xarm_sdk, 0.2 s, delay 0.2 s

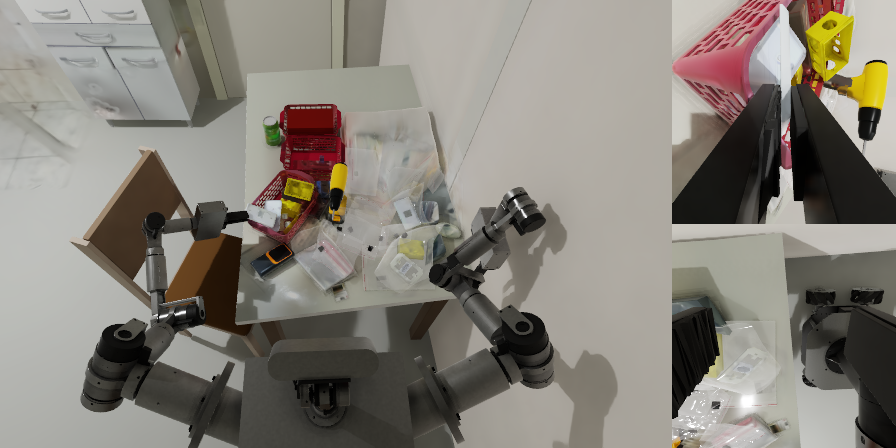R 340 -443 229, -5 1 -100, -100 1 5, 72. L 591 270 117, 40 -82 -42, 16 -39 91, 5. Camera -148 -11 1242, 53 -3 -85, -4 -100 1
right.set_servo_cartesian([340.0, -442.6, 229.2, 177.3, 0.4, -90.6])
right.set_gripper_position(847)
left.set_servo_cartesian([590.7, 269.7, 116.9, 114.9, -1.6, 25.3])
left.set_gripper_position(62)

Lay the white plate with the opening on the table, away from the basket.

right.set_servo_cartesian([340.0, -442.4, 229.2, 177.3, 0.3, -90.7])
left.set_servo_cartesian([582.6, 269.6, 143.2, 114.0, -1.1, 24.8])
left.set_gripper_position(21)
